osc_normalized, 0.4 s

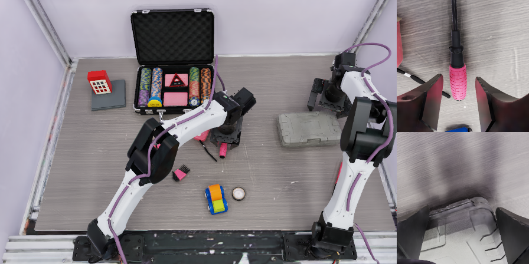R 453 -404 33, 30 -10 -95, -32 -95 0, 83. L 333 -46 30, 25 -4 -97, -18 -98 -1, 42. Camera -156 19 971, 49 2 -87, 0 -100 -2

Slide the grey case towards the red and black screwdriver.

[-0.265, 0.249, 0.004, -0.013, -0.014, 0.007, -0.83, -0.196, -0.090, 0.250, -0.098, -0.129, -0.293, 0.10]
